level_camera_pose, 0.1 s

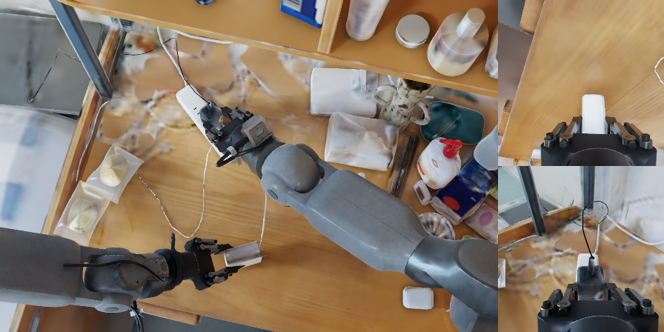R -75 1268 471, -49 66 57, 76 0 65, 38. L -22 1290 189, 67 71 20, -29 1 96, 32. Camera 1332, 0 96 28, 100 0 0
R481817368451566557576500565038 L495823297567571520471501596032

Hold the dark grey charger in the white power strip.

R482818368452567557576500565000 L495823297568571520471500596000
